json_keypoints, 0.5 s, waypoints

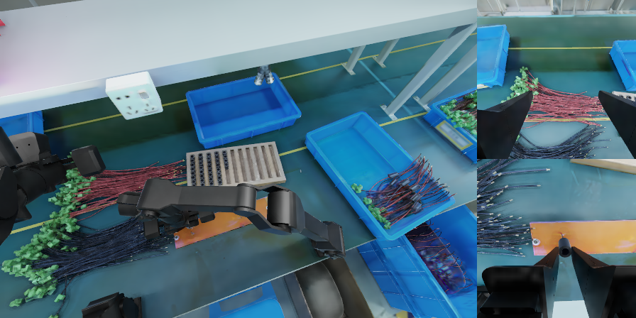R 174 95 80, -1 -3 -100, 1 -100 3, 14. L 353 299 282, 75 -1 -66, -1 -100 1, 86. Camera 0 -16 715, 47 -15 -87, -30 -95 0
{"right": {"points": [175.5, 98.8, 199.8, 173.8, 112.1, 79.3, 174.0, 77.6, 80.5]}, "left": {"points": [263.7, 300.3, 361.8, 353.2, 246.2, 282.5, 353.8, 352.2, 281.8]}}

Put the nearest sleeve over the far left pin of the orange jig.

{"right": {"points": [176.2, 98.0, 178.3, 174.6, 110.0, 58.0, 174.0, 79.4, 58.8]}, "left": {"points": [263.6, 300.3, 362.0, 353.1, 246.3, 282.8, 353.8, 352.2, 282.1]}}
